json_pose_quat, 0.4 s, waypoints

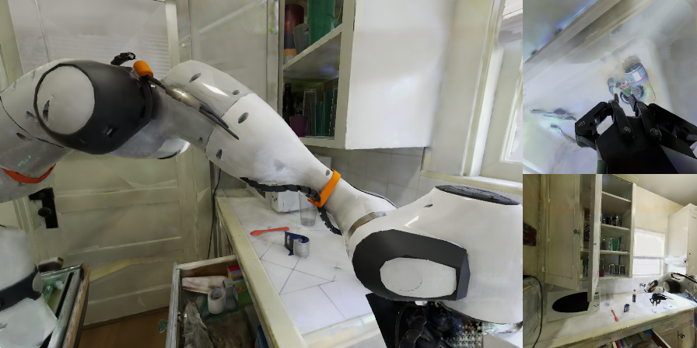R 552 -552 -19, 4 -9 -100, 73 68 -3, 32. Camera 209 -572 390, 56 80 -20, 82 -57 0
{"arm": {"position": [0.552, -0.552, -0.019], "rotation": [0.037, 0.398, 0.916, -0.033], "gripper": 0.032}}

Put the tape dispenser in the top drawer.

{"arm": {"position": [0.555, -0.555, -0.021], "rotation": [0.053, 0.395, 0.917, -0.017], "gripper": 0.044}}
